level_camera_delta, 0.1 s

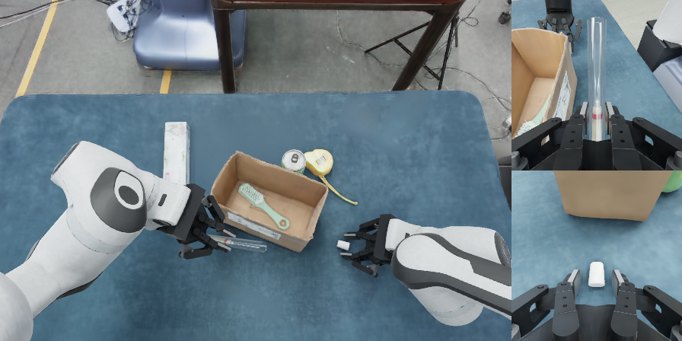R 242 851 154, -57 80 17, 30 1 95, 39. L -58 696 138, 67 70 -23, -32 0 -95, 19. Camera 873, 1 92 39, 100 -1 0

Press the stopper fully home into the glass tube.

R500500501500500500501 L500500500500500500481
